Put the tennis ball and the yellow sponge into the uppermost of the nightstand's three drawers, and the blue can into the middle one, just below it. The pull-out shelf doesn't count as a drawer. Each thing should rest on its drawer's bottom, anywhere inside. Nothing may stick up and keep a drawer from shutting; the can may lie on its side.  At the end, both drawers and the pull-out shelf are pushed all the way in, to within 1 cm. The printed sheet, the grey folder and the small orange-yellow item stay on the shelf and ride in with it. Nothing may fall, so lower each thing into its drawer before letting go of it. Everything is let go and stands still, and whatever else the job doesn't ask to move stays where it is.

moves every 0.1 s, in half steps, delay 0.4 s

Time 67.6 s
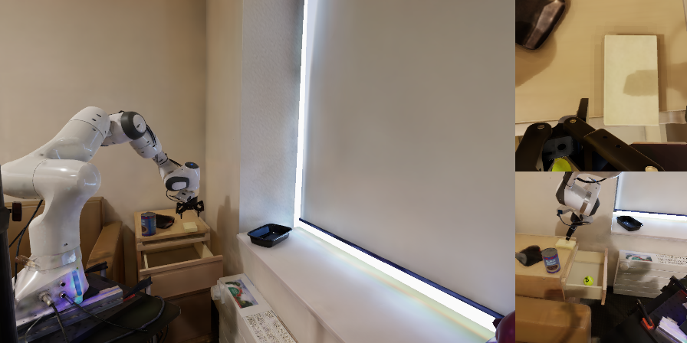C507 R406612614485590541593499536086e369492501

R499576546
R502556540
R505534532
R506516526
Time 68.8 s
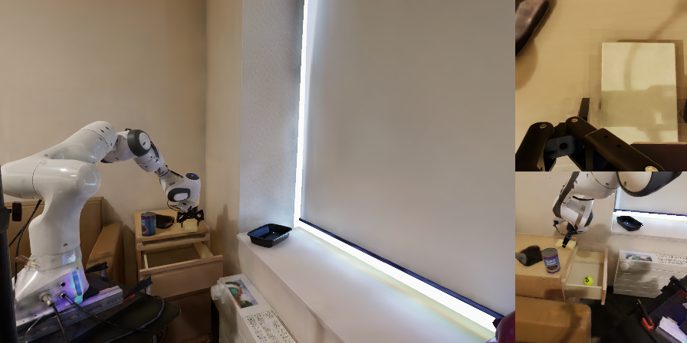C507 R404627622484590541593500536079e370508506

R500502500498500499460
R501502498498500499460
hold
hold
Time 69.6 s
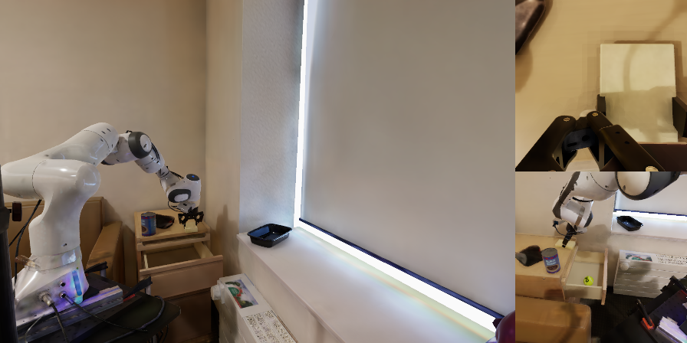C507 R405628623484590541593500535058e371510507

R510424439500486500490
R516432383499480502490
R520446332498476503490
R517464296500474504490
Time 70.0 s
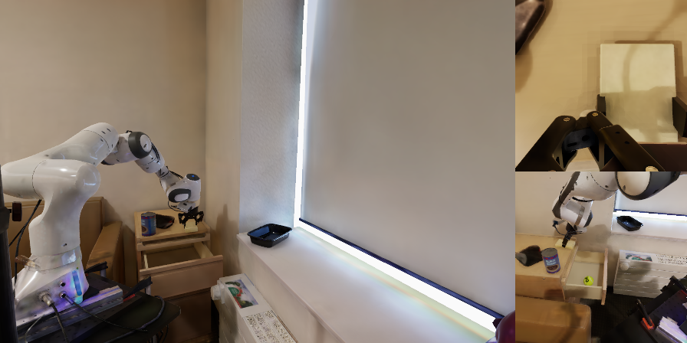C507 R405628623484590541593500536058e371509506

R511474278501474507490
R499508295502474505490
R492540320502472504490
R479590380503474502490
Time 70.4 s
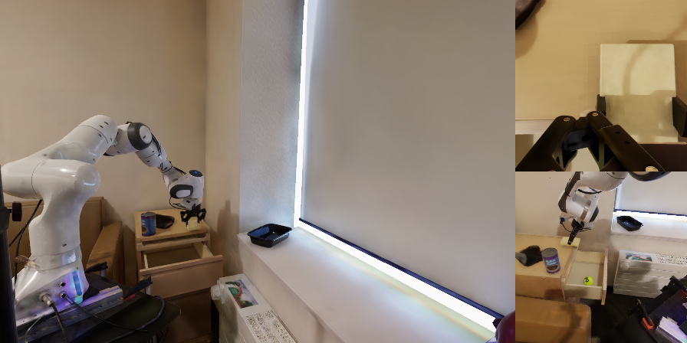C507 R411623613483590539590498544058e373499503

R473630430503474499490
R474656474504478498490
R480674503504480498490
R488668525505484496490
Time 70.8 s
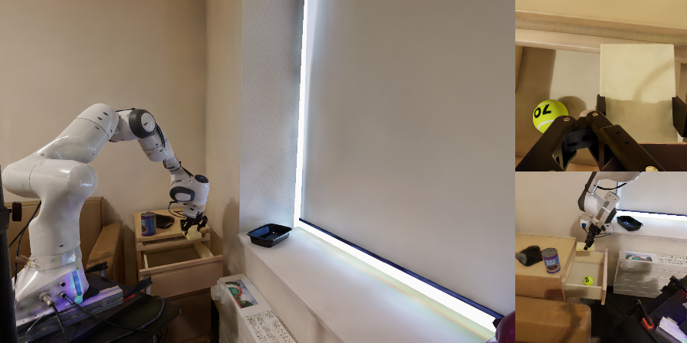C507 R414628587475590536584501555058e380490497

R495656536506490497490
R499632543507494495490
R499614546507498495490
R502586540507500495490
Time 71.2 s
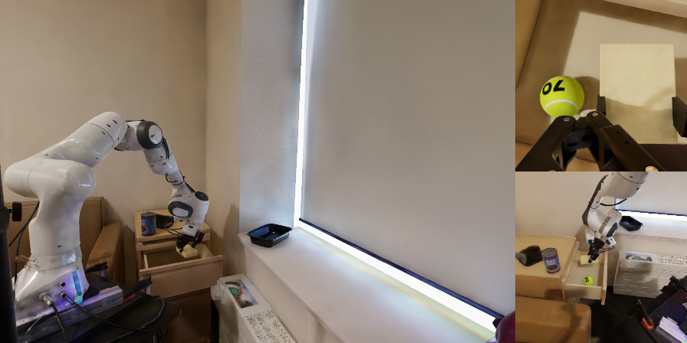C507 R410649580469590531576504564058e385500500

R506564533507500495490e508576502
R509546526507502495490e507554499
R508532518505502496490
R510518510
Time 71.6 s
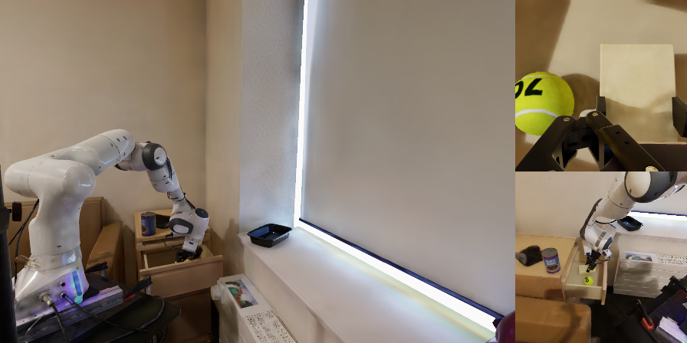C507 R407669583468590530574504567058e387519505

R509510508
R509502505
R507500504
R506498501
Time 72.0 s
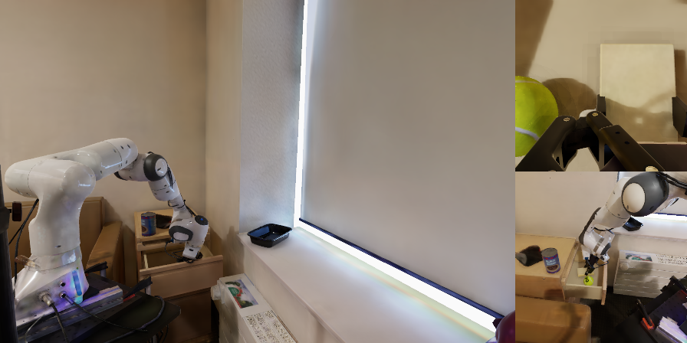C507 R407676586469590532574502567058e387528505

R504500500
hold
hold
hold
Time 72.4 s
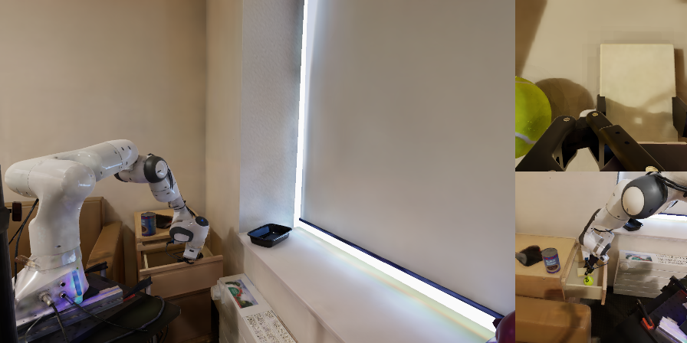C507 R408677587469589532574502567058e387529505

hold
hold
hold
R499498497500498500522
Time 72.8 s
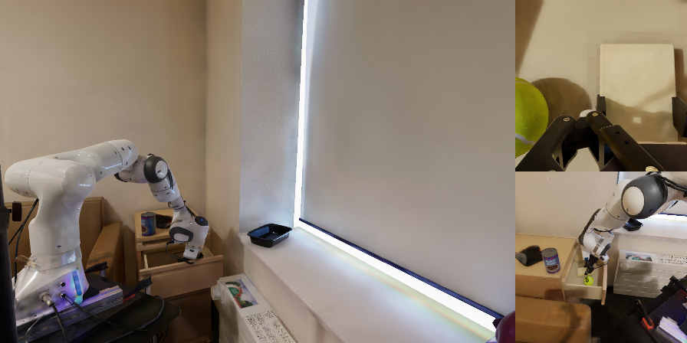C507 R408677587470590532574501567058e387529505

R499498497500498500522
R499498497500498500522
R499498497502498501516
R499498497502498501508
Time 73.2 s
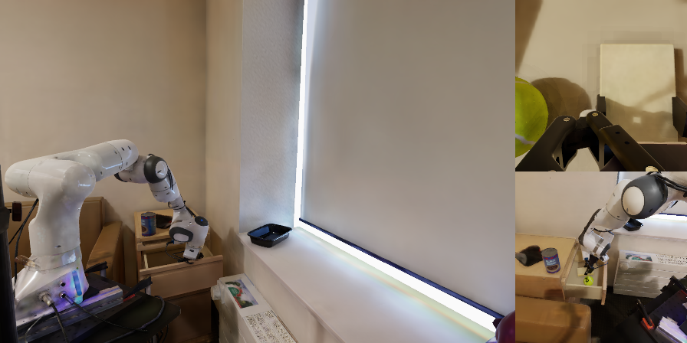C507 R408677587470590533575501567058e387529505

R498498496
R498498496
R497500498
hold
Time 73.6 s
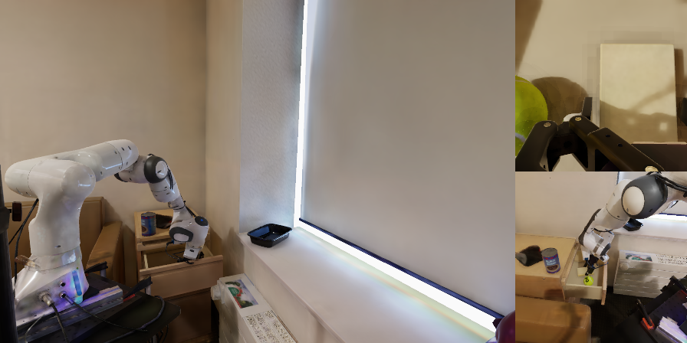C507 R409677587470590533574500567080e387529505

hold
hold
hold
R502478497
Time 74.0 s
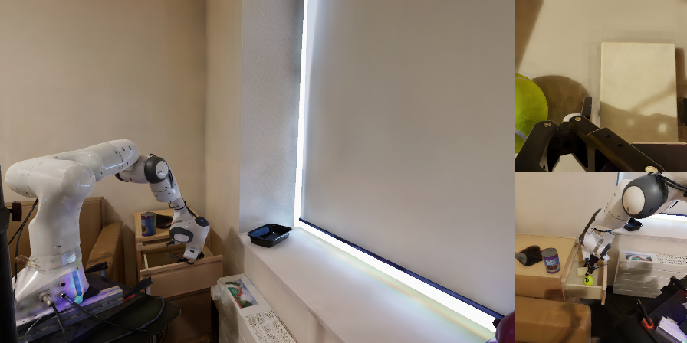C507 R408677586470590533574500568080e388529505

R505460491
R508412477501500498500
R511366465504498498500
R508330442511488493506
R499308421518478489506
R486302395526464483505
R476304376532456479500
R471320361536452477500
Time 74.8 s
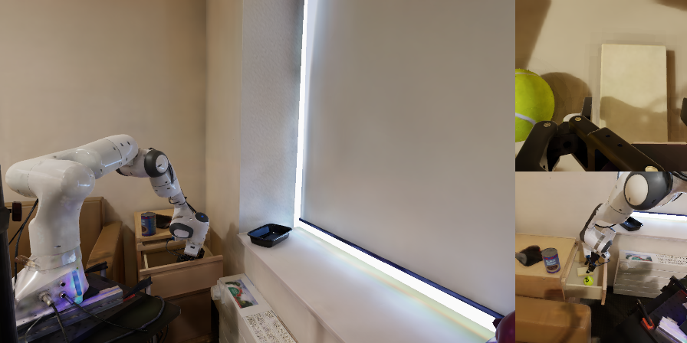C507 R410669585471590533573498569080e389520503

R470336354538450473500
R477376349542454475500
R482412349543460476500
R486464354549464482500
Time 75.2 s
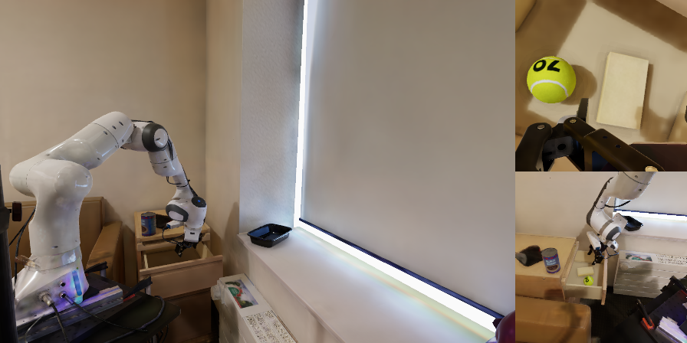C507 R410644576472586542559481579086e392495495

R490504363555468485500
R492560406562468484500
R495602449566470485500
R494626494561474486500
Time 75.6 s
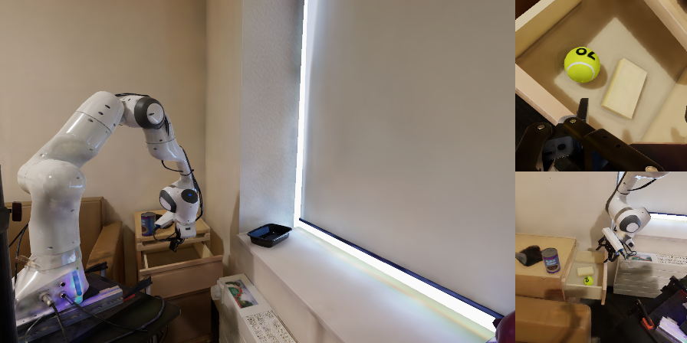C507 R407628556471580553536458583086e396477481

R493640524554478487500
R499622538538484489500
R505598544527490492500
R512564536516494495500
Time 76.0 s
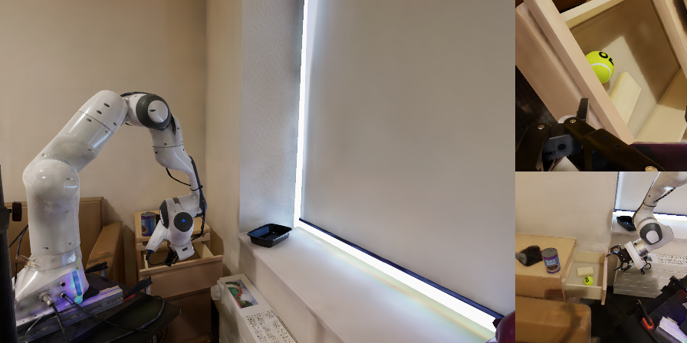C507 R404633540465563569518432571086e406479475

R518536529509498496500
R520518518
R516510512
R513508510
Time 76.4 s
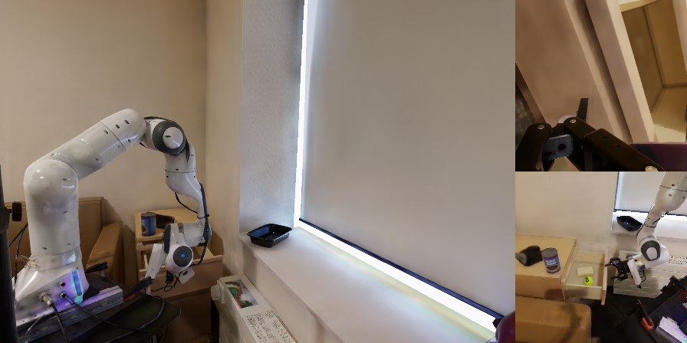C507 R401648542461550577509419557086e416497478

R510508506
R509510505
R506510501
R502510501
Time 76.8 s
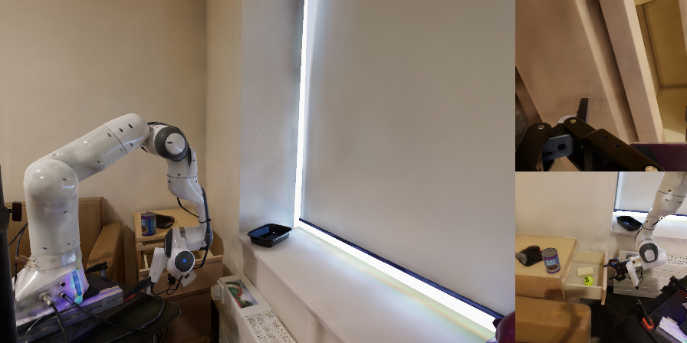C507 R402650544461548578507417555086e418501480

R500506500
hold
hold
hold
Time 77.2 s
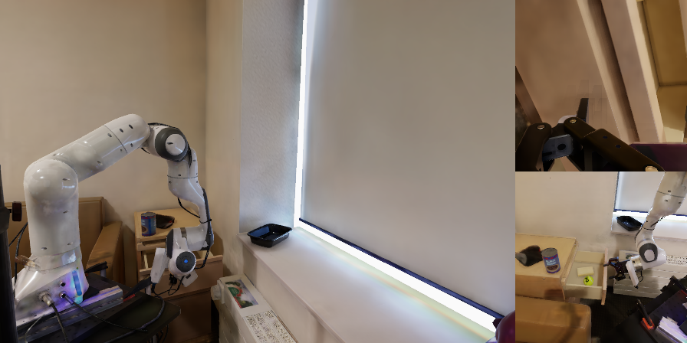C507 R403651545461548579507416554086e418502480

hold
hold
hold
hold
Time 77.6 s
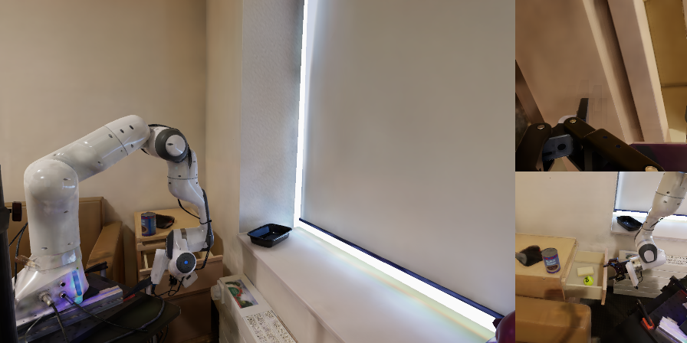C507 R403652545461548578507416555086e418503480

hold
hold
hold
R498496508502504501500
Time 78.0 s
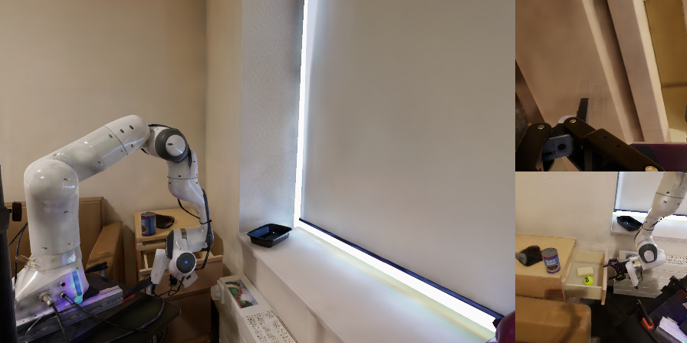C507 R403652545461548578507417555086e417503480

R496496516502506504500
R490498526506510506500
R484500532507512508500
R480504539507514511500
R478508543509516512500
R470508568515526518500
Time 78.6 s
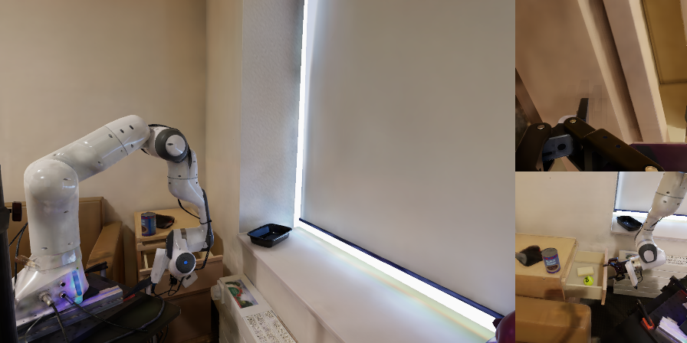C507 R404651546462547580509416554086e417503481

R461508593519534523500
R452508620525542528500
R446510635531546531500
R445510641532550532500
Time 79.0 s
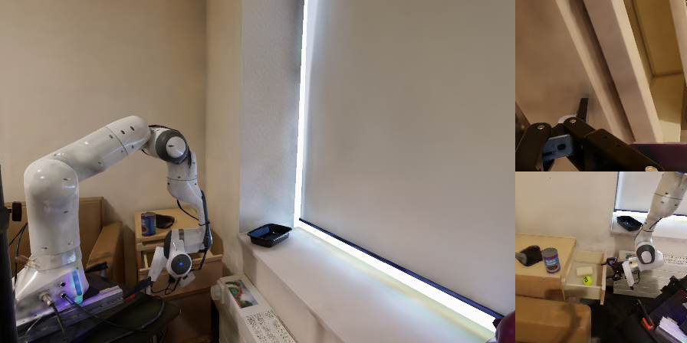C507 R402651550467544584517416551086e417505481

R447510642532550532500
R455512624529544526500
R465512607525538521500
R474512582517526514500
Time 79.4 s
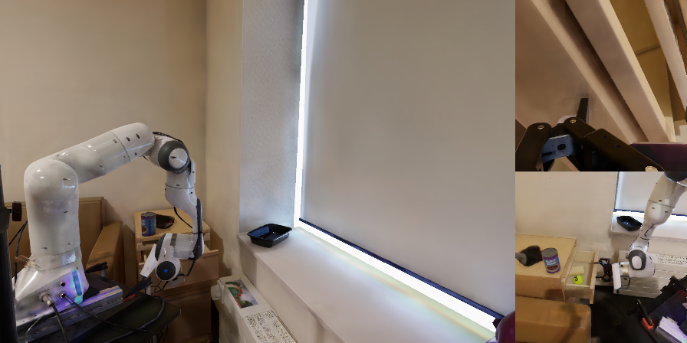C507 R397650565480532593538415537086e418513483

R482510568511518509500
R486508557507510504500
R486504554504506500500
R487502548
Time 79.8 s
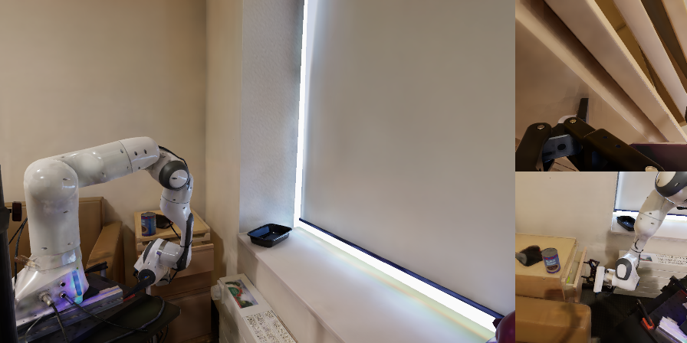C507 R390651582497518598555418516086e417526486

R485502542
R485502538
R486502536
R487502534
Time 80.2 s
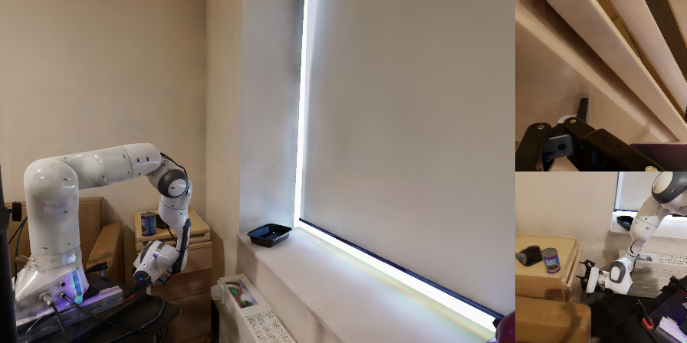C507 R388652588502515599559420511086e416531487

R488502533
R489502531
R489502528
R491502525
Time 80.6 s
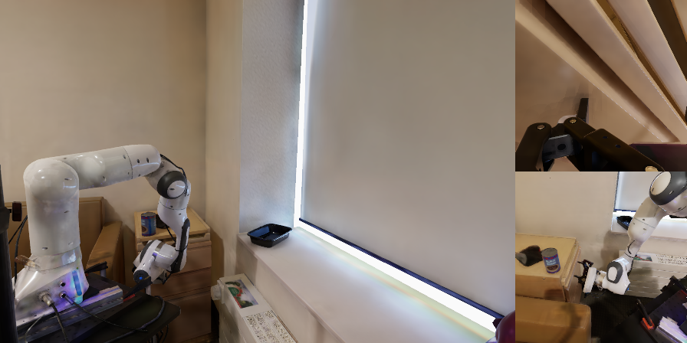C507 R387651591502514599559420510086e414532489

R492502523
R493502521
R494502519
R495502518
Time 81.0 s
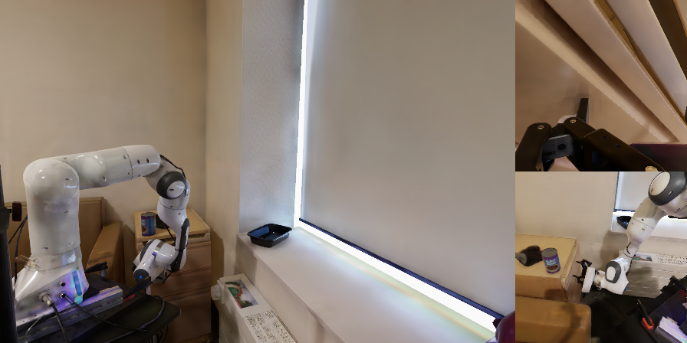C507 R386651592502514599559420510086e414533489

R500500500
hold
hold
hold
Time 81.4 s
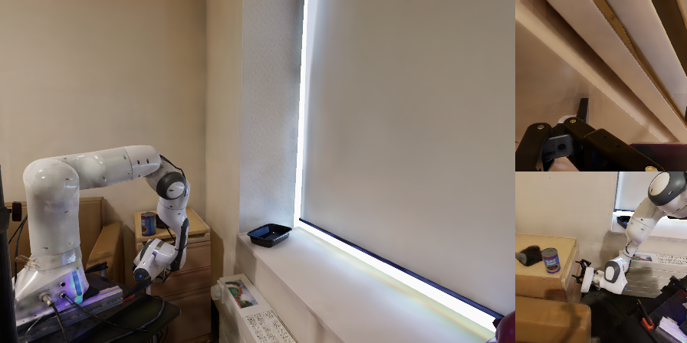C507 R386651593503514599559420510086e413533489

R507504483
R515510465
R528530442
R535550421
R525576431
R512596451
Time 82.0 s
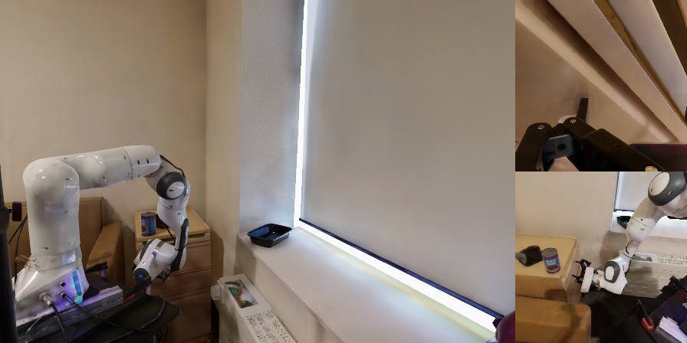C507 R386652593503514599558419510086e414533489

R499610477504498505500
R494620494507496504500e448616510
R490610506507496504500e436608516
R486598513507494504500
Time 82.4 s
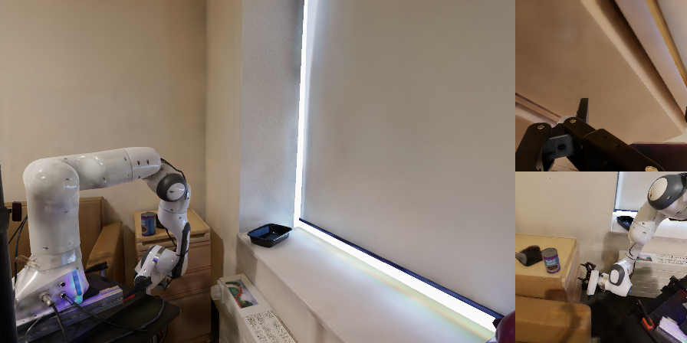C507 R391660586504516599557418511086e414537489

R484566523505496503500
R489542528
R494524527
R498514524e466516515
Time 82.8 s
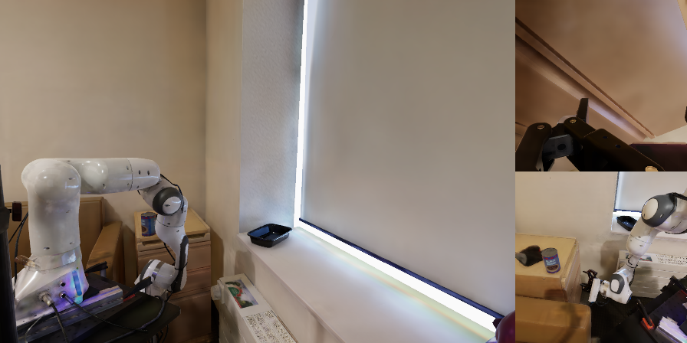C507 R391675584504516599557418511086e409550489

R501512514e474508513
R501510507
R503510499
R507510492
